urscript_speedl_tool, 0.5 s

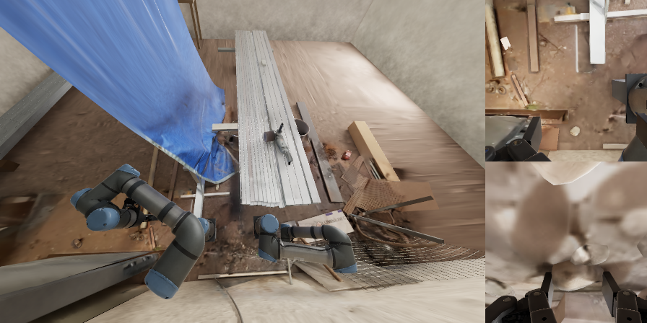R 439 1548 5, 53 85 7, -12 0 99, 48. L -478 839 132, -4 98 18, 100 3 7, 87. Camera 1564, 3 86 52, 100 -4 0

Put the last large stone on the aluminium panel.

speedl(in_tool([-0.002, 0.001, -0.031, 0.00, 0.01, 0.00]), a=5) # right
rq_move(231) # right
speedl(in_tool([0.000, 0.000, 0.000, 0.00, 0.00, 0.00]), a=5) # left
rq_move(1) # left
